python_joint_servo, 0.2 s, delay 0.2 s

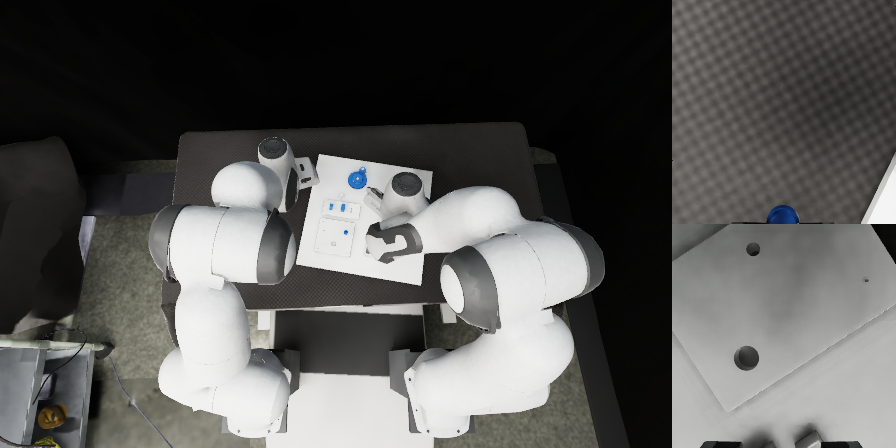R joints 3 15 11 -148 -10 163 111, 419 -129 82, 0 0 -100, -68 -73 0, 32. L joints -14 28 6 -130 -9 158 27, 530 180 65, 2 -1 -100, 29 -96 2, 12. Camera 48 29 1173, 32 0 -95, 0 -100 0
right.servo_j([0.059, 0.270, 0.187, -2.590, -0.174, 2.843, 1.942])
right.gripper.move(0.032)
left.servo_j([-0.248, 0.481, 0.101, -2.268, -0.157, 2.758, 0.480])
left.gripper.move(0.012)

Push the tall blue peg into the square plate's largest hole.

right.servo_j([-0.073, 0.251, 0.192, -2.620, -0.182, 2.862, 1.685])
right.gripper.move(0.036)
left.servo_j([-0.352, 0.466, 0.153, -2.252, -0.176, 2.705, 0.229])
left.gripper.move(0.000)
